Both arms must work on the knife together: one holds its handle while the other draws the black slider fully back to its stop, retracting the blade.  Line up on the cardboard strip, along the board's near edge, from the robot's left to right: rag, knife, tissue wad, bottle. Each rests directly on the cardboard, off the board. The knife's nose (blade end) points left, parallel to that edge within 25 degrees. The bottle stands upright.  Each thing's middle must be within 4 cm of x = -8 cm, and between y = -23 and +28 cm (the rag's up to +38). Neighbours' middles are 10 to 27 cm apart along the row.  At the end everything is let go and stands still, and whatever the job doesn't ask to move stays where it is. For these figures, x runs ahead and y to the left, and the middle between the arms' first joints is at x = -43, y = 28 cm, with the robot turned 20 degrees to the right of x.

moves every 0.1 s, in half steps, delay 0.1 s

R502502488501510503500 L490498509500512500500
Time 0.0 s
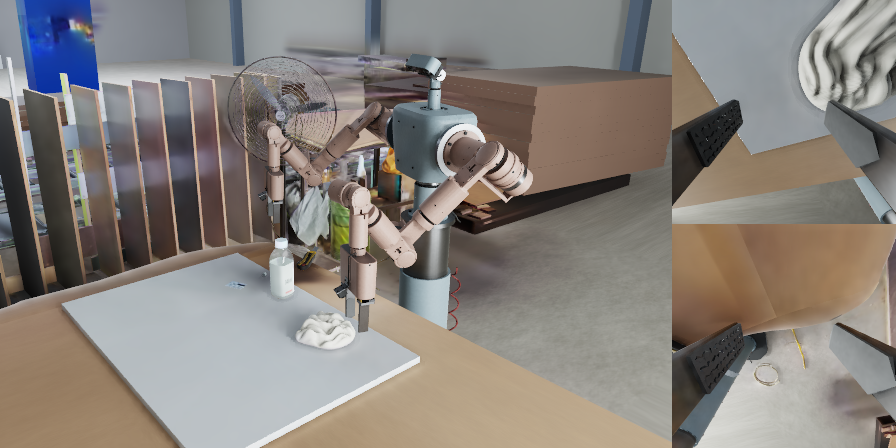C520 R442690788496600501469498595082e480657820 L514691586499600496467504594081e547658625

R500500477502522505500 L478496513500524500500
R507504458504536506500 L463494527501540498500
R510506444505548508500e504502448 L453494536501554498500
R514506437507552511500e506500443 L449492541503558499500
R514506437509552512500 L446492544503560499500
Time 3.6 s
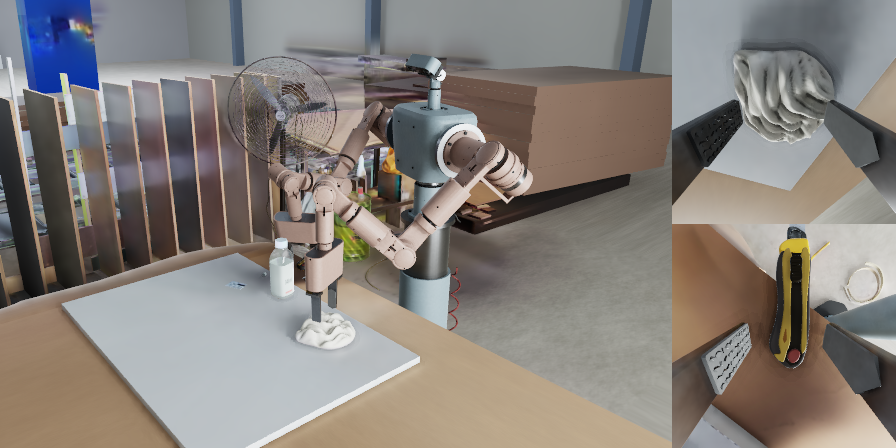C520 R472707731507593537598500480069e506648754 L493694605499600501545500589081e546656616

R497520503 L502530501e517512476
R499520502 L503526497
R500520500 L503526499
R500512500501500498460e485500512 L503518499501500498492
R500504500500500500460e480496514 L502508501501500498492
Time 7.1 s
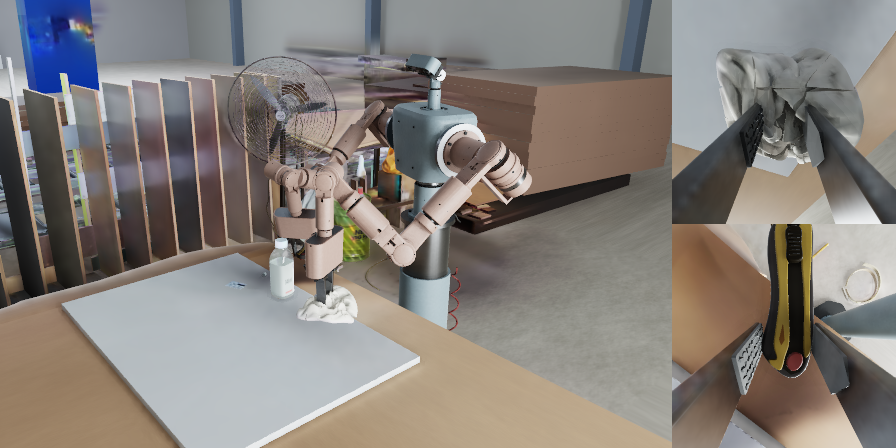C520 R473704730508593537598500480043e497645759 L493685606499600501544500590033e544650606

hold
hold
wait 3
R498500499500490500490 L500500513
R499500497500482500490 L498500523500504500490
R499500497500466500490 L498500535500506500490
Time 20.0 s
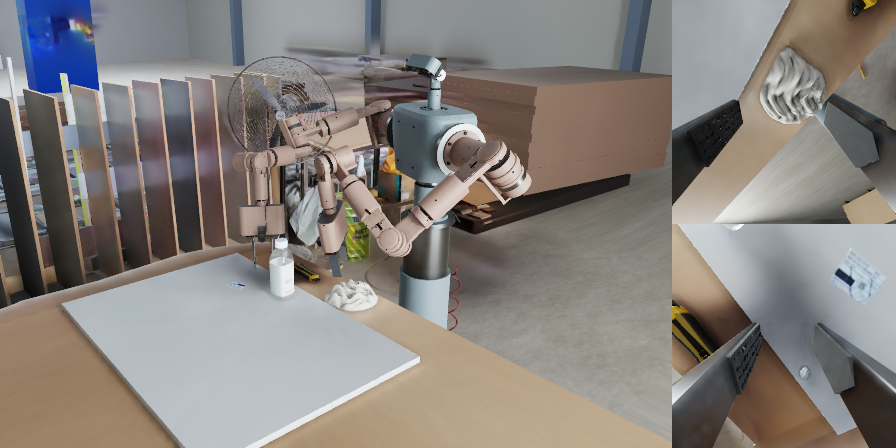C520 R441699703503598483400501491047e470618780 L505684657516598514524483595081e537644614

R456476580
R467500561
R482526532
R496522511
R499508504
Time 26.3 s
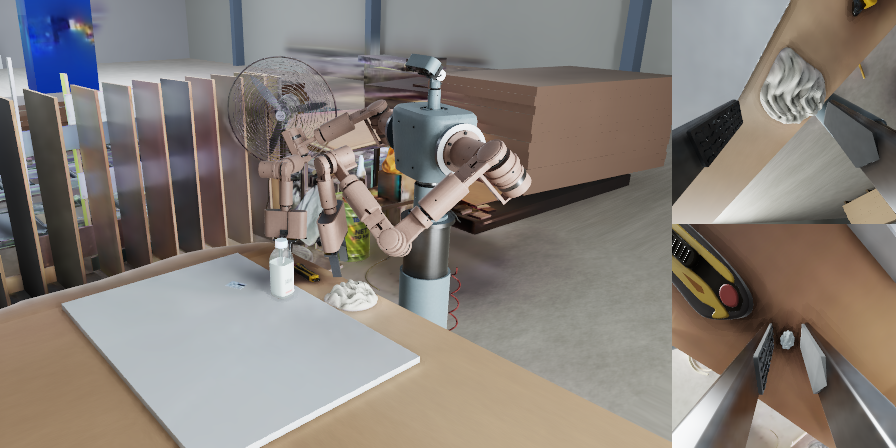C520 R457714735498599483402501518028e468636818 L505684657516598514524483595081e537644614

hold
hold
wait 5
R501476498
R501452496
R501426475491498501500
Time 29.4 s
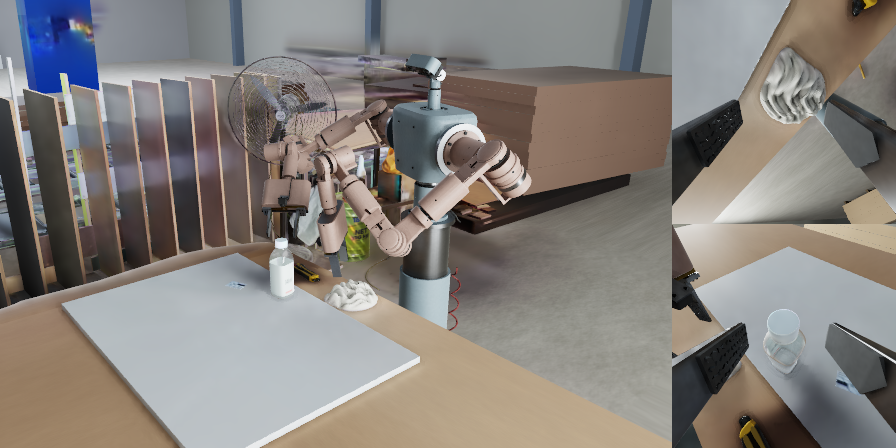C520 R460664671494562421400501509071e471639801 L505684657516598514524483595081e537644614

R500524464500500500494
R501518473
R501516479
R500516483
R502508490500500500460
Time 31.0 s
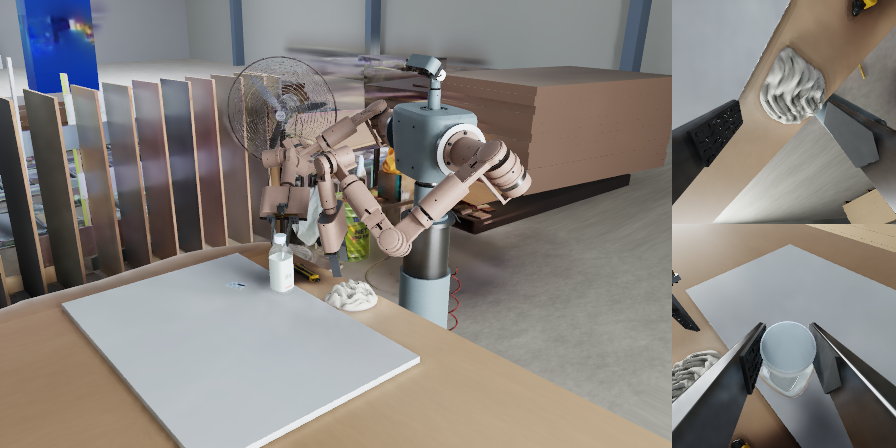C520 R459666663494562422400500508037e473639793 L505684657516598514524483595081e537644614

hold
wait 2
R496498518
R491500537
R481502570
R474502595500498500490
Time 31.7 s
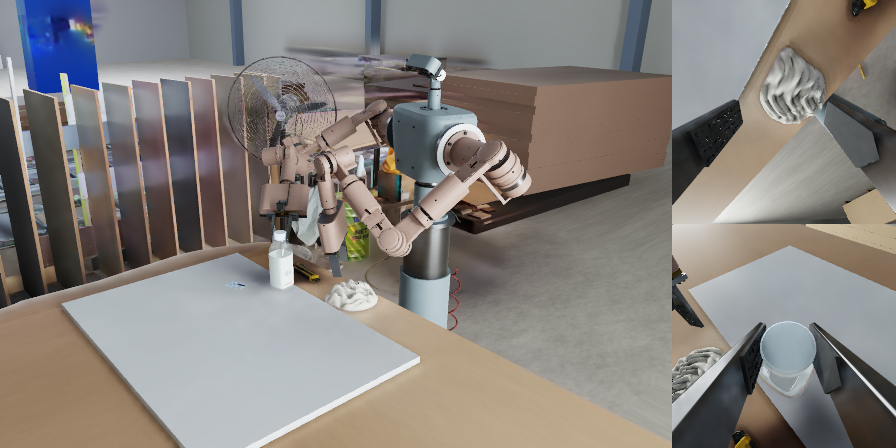C520 R459665668494562422400500508037e472639798 L505684657516598514524483595081e537644614

R466504611
R465504619
R464504623503500499490
R463506625e513506605
R464504623e520506603
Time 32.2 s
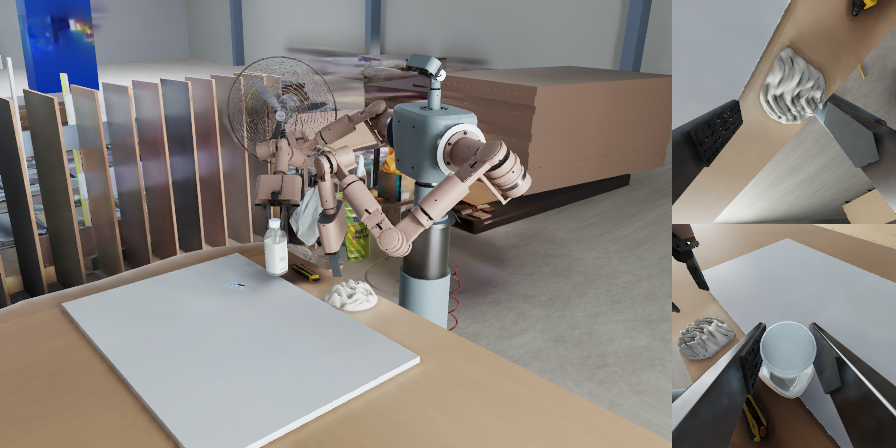C520 R451665697496562422400501505037e471640825 L505684657516598514524483595081e537644614

R467508622501500498490
R467506622
R467504622500500500490
R468506624
R468506624
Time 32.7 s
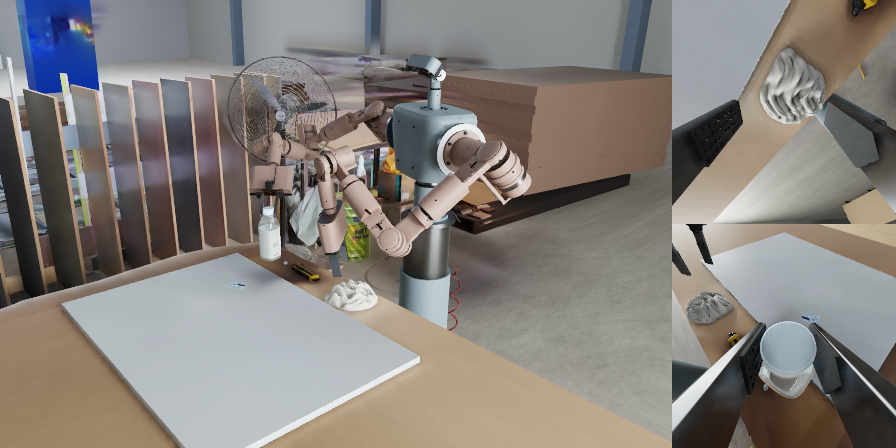C520 R443665728497562421400500503037e477638850 L505684657516598514524483595081e537644614

R468506618501500498490
R469506614
R479522582
R486540550e522512521
R496536522e514520503
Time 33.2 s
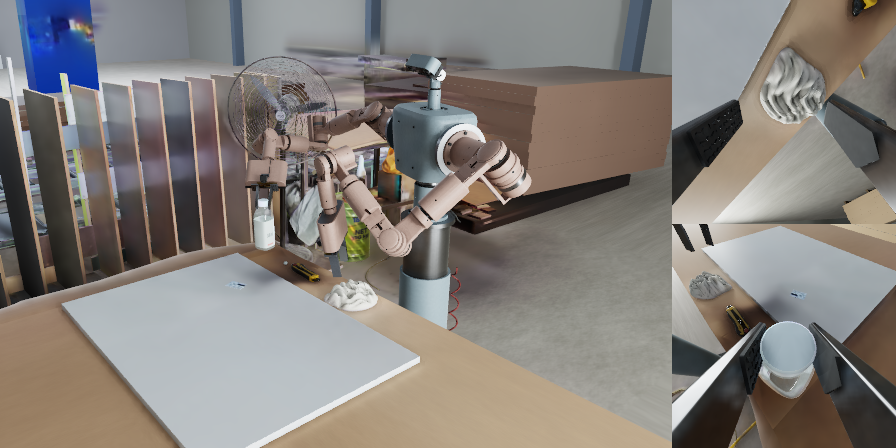C520 R436668754498562421400500503037e486633867 L505684657516598514524483595081e537644614

R500528506
R500522500
R500518500
R500510500
R500504500
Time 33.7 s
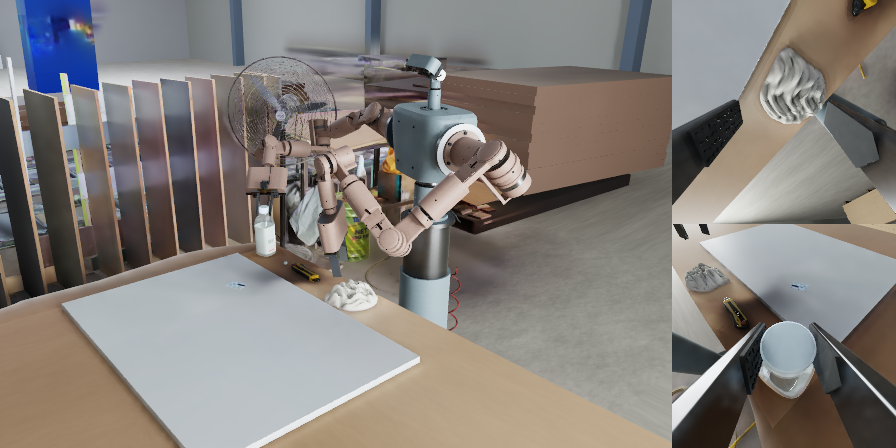C520 R436674756498562421400501503037e488637868 L505684657516598514524483595081e537644614

hold
hold
R500502500500498500533
R500500500500498500533
R500500500500500500513
hold
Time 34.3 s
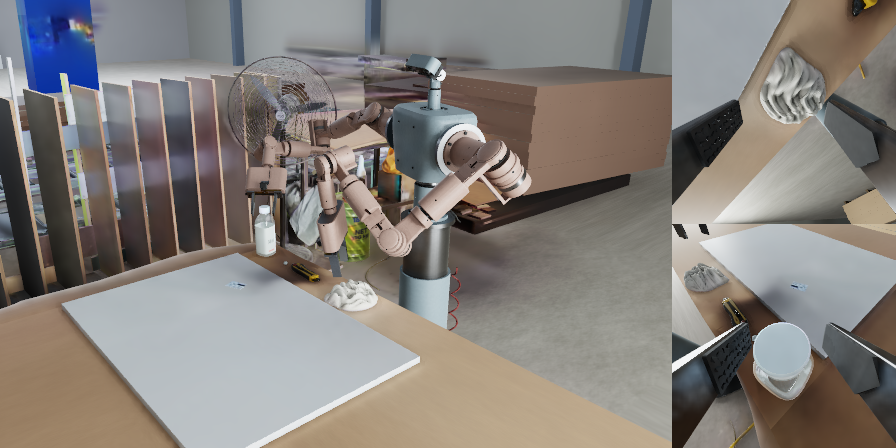C520 R436675755498562421400500503068e488637867 L505684657516598514524483595081e537644614

hold
hold
R501488515
R502476530
R501462549
R501454562
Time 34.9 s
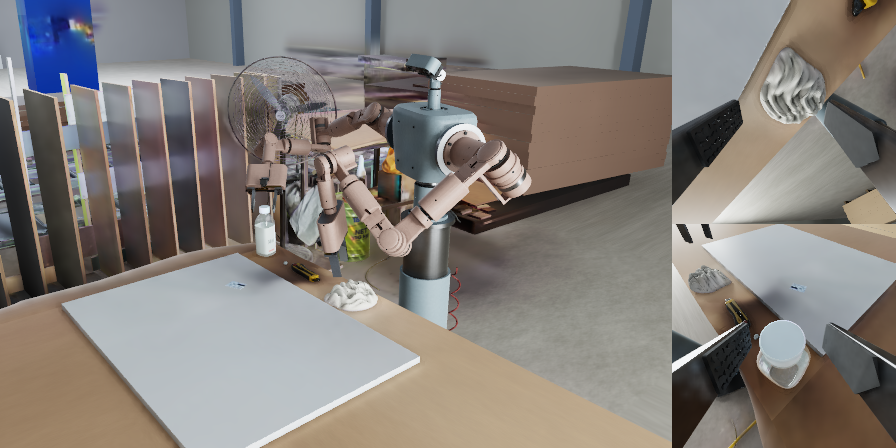C520 R436671759498561421400501503068e489634870 L505684657516598514524483595081e537644614

R499462551
R499474538
R501488520
R500498506
hold
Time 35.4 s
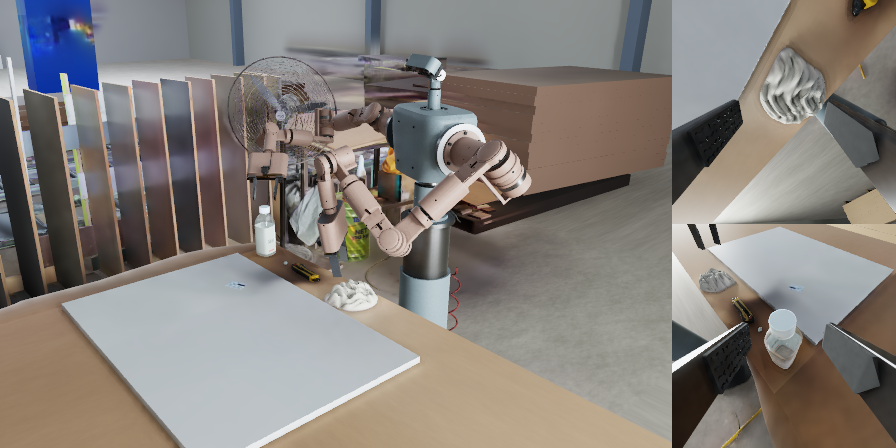C520 R436664769498562421400500503068e492628876 L505684657516598514524483595081e537644614

hold
hold
hold
hold
hold
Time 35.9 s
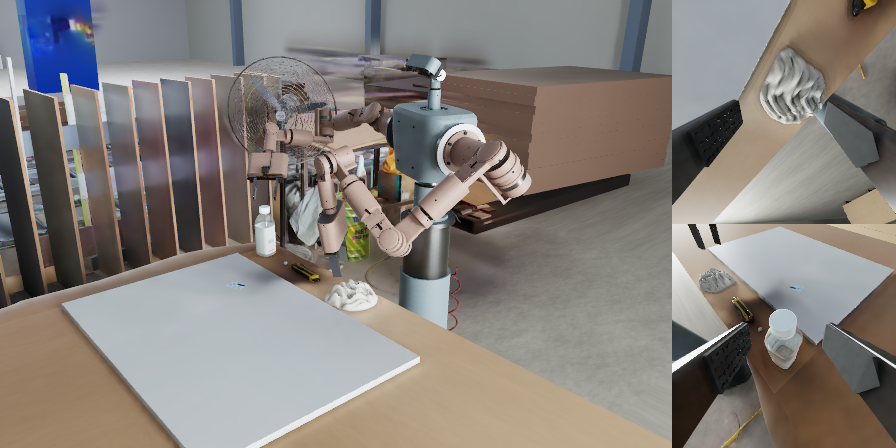C520 R436664769498562421400500503068e492628877 L505684657516598514524483595081e537644614

hold
hold
hold
hold
hold
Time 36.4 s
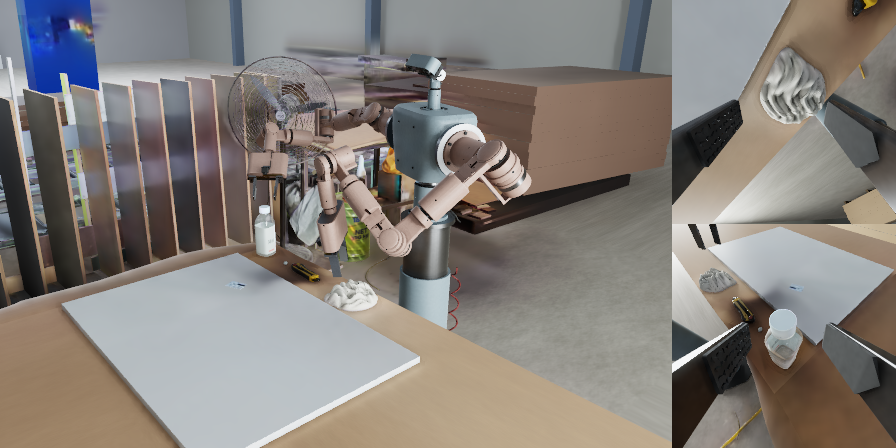C520 R436664769498562421400500503068e492628877 L505684657516598514524483595081e537644614

hold
hold
hold
hold
hold
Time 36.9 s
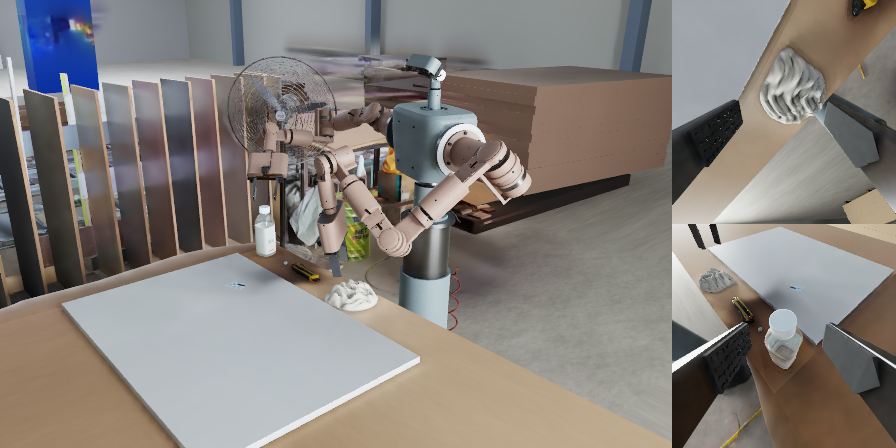C520 R436664769498562421400500503068e492628877 L505684657516598514524483595081e537644614

done
